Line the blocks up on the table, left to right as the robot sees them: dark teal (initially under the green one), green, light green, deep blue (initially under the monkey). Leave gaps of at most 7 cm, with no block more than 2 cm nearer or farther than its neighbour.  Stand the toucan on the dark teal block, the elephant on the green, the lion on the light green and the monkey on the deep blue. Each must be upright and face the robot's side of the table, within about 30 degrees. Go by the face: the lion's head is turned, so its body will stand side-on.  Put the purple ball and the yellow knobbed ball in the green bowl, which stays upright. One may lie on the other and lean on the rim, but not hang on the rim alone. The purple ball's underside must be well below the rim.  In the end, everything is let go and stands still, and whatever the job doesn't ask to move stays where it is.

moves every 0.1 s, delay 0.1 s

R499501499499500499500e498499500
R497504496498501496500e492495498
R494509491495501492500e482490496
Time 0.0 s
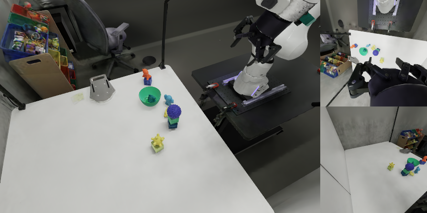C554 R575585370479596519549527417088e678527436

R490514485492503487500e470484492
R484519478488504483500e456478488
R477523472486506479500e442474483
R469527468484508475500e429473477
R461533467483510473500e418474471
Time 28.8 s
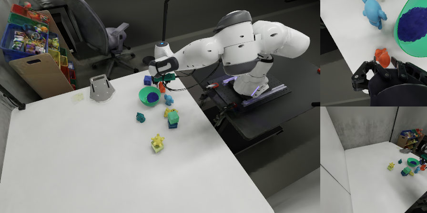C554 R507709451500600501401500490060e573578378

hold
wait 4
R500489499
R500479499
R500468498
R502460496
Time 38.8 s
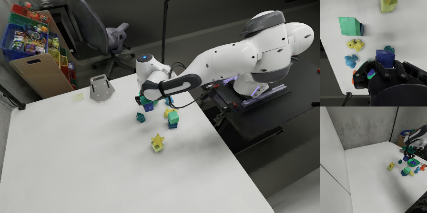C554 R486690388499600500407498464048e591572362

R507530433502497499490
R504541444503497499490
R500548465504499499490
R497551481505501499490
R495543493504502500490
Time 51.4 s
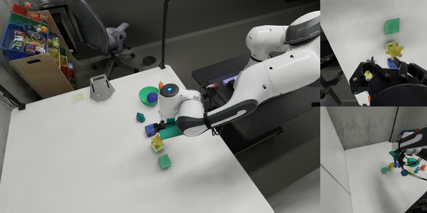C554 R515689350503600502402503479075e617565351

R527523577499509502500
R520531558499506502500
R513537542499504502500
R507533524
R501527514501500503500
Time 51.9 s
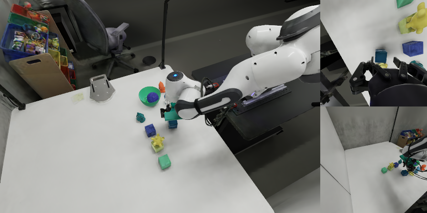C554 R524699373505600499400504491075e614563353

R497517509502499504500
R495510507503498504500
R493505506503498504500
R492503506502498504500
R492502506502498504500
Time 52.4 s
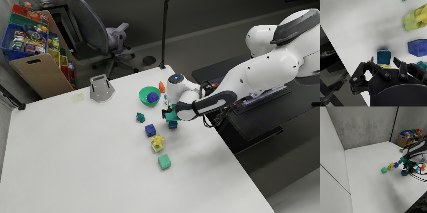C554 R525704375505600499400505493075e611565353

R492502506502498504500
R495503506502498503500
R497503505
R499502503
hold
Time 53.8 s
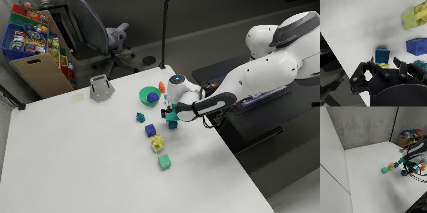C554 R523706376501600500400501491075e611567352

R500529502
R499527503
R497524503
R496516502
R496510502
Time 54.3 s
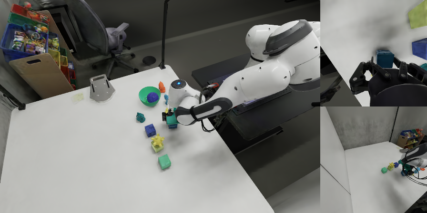C554 R525714376500600499400500492075e609571351

R497503502501500500460
R498499501501500500460
R498498501501500500460
R499499501501500500460
R499488501501500500460
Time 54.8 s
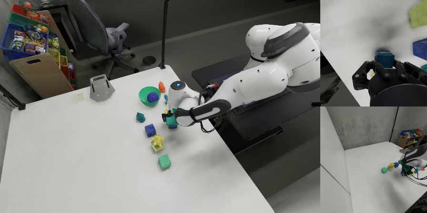C554 R524715376500600500400500492051e609572351

R499478499501500500460
R499462484501498500460
R501449467501496499460
R506447443500495497490
R510450427500494497490
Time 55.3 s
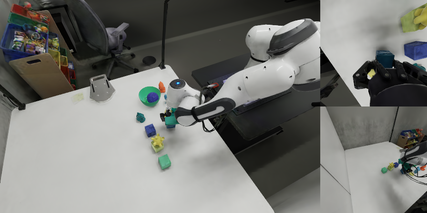C554 R520707371497600501401497487049e612570350

R510460418500494497490
R508469416501493497490
R505477417502493497490
R502482419503493497490
R499488420504493497490
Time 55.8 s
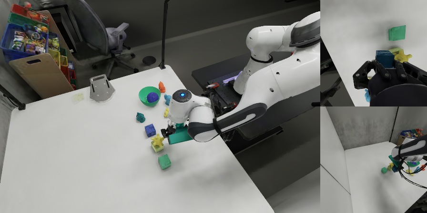C554 R522694338498600497403497475049e622564350

R497494420505493498490
R496507420506493498490
R496518420506493499490
R495535429507493499490
R494549439507494499490
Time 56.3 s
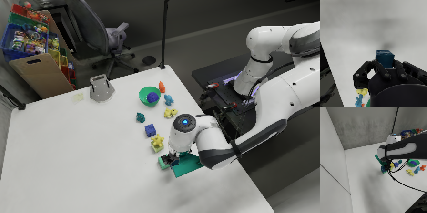C554 R522691305499600495407497464049e622572347

R493557459507497499490
R493561475507498499490
R494552489506500499490
R496541496505501499490
R498528498504502499490
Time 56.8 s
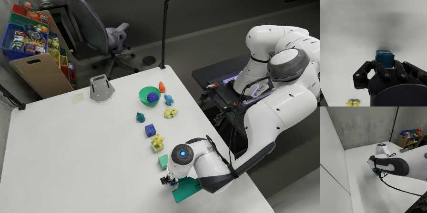C554 R521708291499600498409499458049e615589345

R500520497503502500490
R501512497503502500490
R502508498503502500490
R502506499503502500490
R502505500503502499490
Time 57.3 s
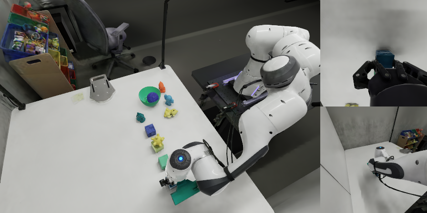C554 R520714290499600499409499458049e612595345

R502504501503502499526
R503504502503502499526
R503503503502501499526
R502501502502501499519
R502500502501500499511
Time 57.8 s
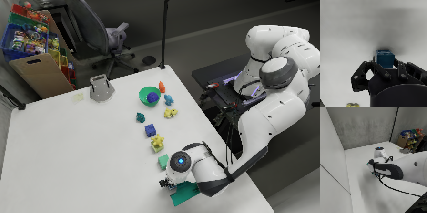C554 R520715290499600501409500459068e612596345

hold
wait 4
R501489500
R501478500
R500466502
R499455506
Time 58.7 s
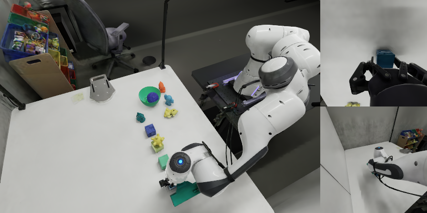C554 R520713290500600501409500459075e611595345

R494449524499498498494
R490448542498496496494
R484450561497494494483
R481453573496492493488
R479457579495492491478
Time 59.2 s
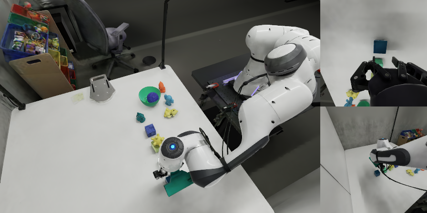C554 R512698300501600501410501457061e610585347

R479460580495491491487
R481465576494491491485
R482469572494491492494
R487478561494491493500
R490486551495492494500
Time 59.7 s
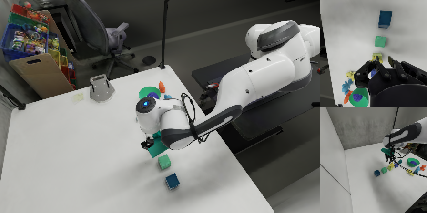C554 R499686329511599498414508449041e601574354

R497496534496494496500
R502504520497495498500
R507505508498496499500
R509503501498496499500
R507501499498497500500
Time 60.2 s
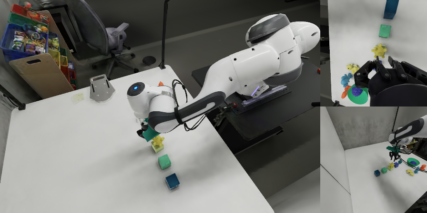C554 R496686340515599496417511445041e595571359

R505499500
R505499501
R504498501
R504498501
R504498500
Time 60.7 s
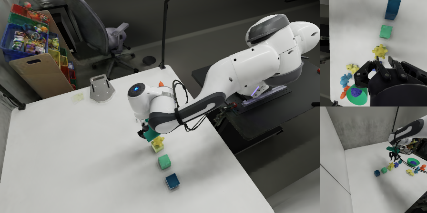C554 R497686340516599496418511444041e595571359

R503497499
R501497499
R500498499
hold
hold
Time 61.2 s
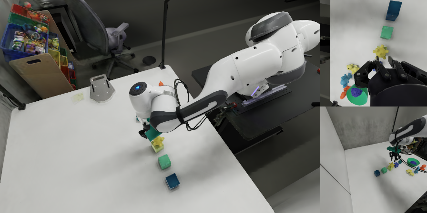C554 R498685341516599495418510443041e596570359

R498501499
R499502499
R499501499
R499501499
hold
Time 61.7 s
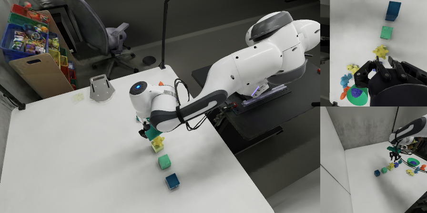C554 R498685340515599494418509443041e596570359

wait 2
R500509499
R501517499
R501523499
R501527501
R500525502
R499523502
R497515502
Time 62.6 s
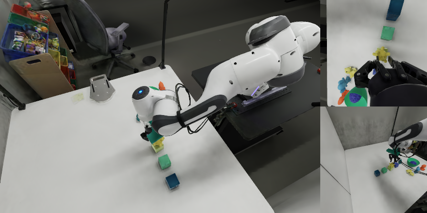C554 R500692339515599494418509443041e596572358

R496510502
R495505502
R495504501
R495502501500500500460
R495500501500500500460
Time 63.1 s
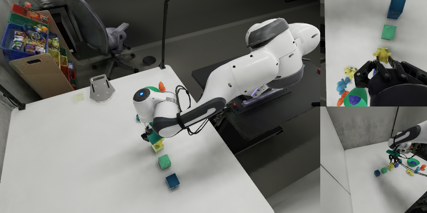C554 R500694340515599494418509443039e596573357

R495500500500500500463
R496500499500500500472
R496500499500500500481
R496500499500500500490
R496490502500500500495
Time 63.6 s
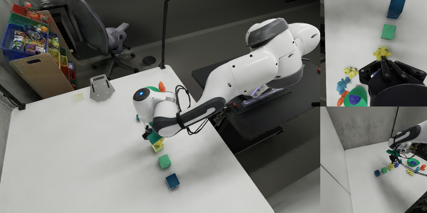C554 R500694340515599494418509444005e596573357

R495479504500500500495
R490466523500500499495
R487457541
R486456564
R486460581500499497495
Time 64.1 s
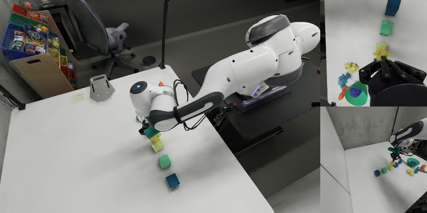C554 R494687346513599494418507444005e594571359

R487468590499499496495
R488474592499499496495
R488479591500499496495
R488482588500499496495
R487485587501499496495
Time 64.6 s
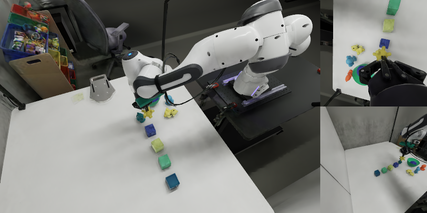C554 R485678380513599493417507444005e586566369

R485488586501499496495
R483493584501498496495
R480497582501498496495
R482509570501498497496
R484520558502498496495
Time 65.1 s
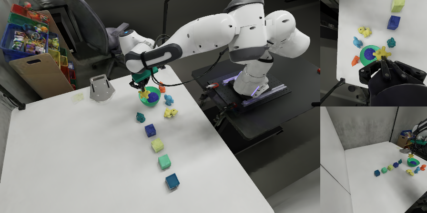C554 R478675413513599491417506445005e576566382

R490526536503498496496
R494528518503498496495
R496520505503498497496
R497512499503498497496
R496504498502498498496
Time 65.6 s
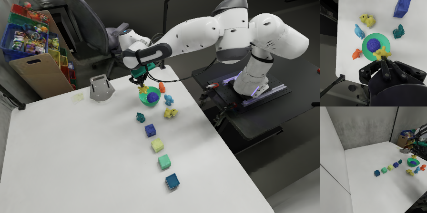C554 R475683426515599492417508444005e569572389

R496501499
R498500500
hold
hold
R501501502
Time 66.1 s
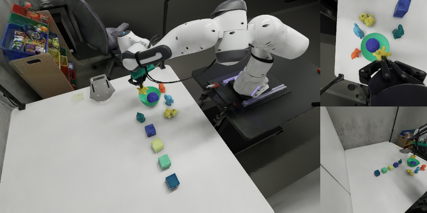C554 R474683425515599493418508443005e569574389

R501500502
R501499502
R501498502
R501498501
R501498501
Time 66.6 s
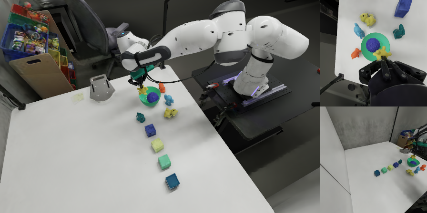C554 R474684425517598493419510442005e568575390

hold
hold
hold
hold
hold
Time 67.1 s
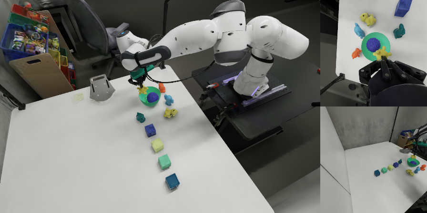C554 R474683426517598494418510443005e568575390

R504502503
R507504508
R507508508
R507512507
R505514505
R503515503
R501512502
R499509501
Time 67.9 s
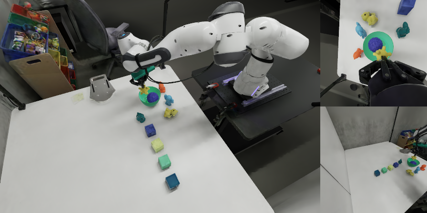C554 R476686427519598495418513444005e568576389

R498507500498499503496
R497505499498499503496
R497504499498499503527
R497504499498499503527
R497504499498499503524
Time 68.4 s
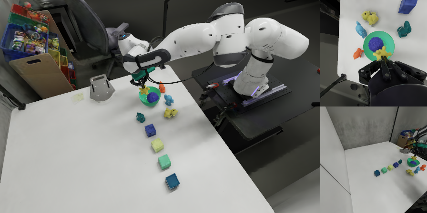C554 R476687428519598496418513444012e568576389

R499503498498499502516
R500501498498500502507
hold
R500498498
R501498498
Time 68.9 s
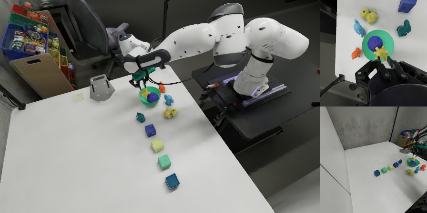C554 R476689428516598495418511444032e568576389

R501497498
R501497498
R501497498
R501498498
hold
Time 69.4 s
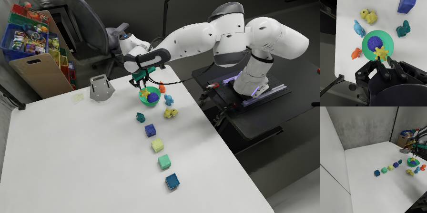C554 R476688428516599494418510444032e568576389

hold
hold
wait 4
R498490502
R497481503
R499474506501501500500
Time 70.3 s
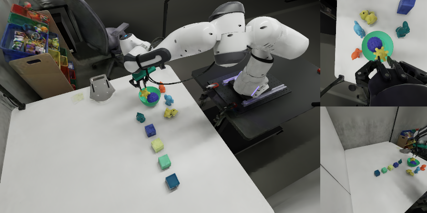C554 R476687427516599493418509444032e568575389

R504471508501503500500
R520481517502509500510
R536492524503514501510
R552508535505521503526
R561520540506527506518
